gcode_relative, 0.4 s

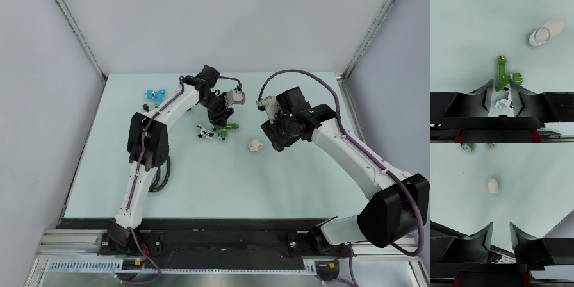R 300 -186 153, 43 17 -89, 59 -80 12, 41. L 458 -2 68, 6 -63 -78, -100 -9 -1, 40. Camera -124 11 853, 51 2 -86, 1 -100 -2

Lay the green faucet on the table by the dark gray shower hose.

T1 G91 G1 X0.0 Y0.0 Z0.0 A0.0 B0.0 C0.0 S42.0
T2 G91 G1 X2.5 Y-16.2 Z-21.5 A-0.5 B-0.7 C0.1 S40.1
